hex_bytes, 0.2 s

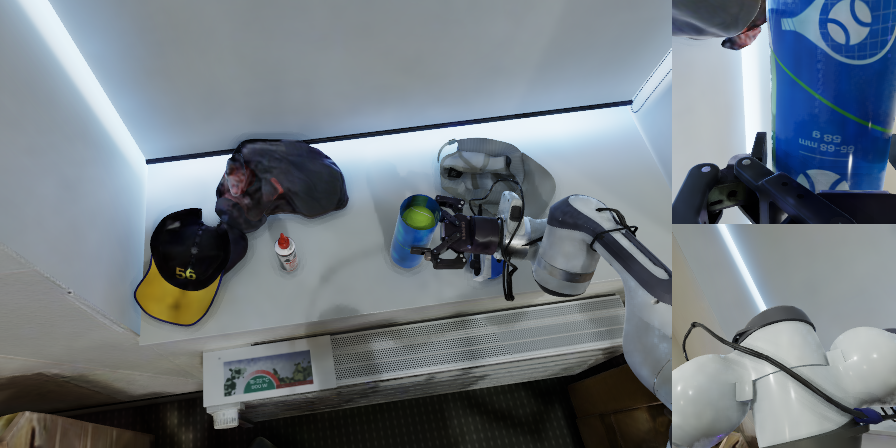R 142 850 422, -100 -1 10, -10 -1 -100, 87. Camera 985, -1 89 45, 100 1 0

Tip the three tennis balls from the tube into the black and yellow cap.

8047FB805800800800000
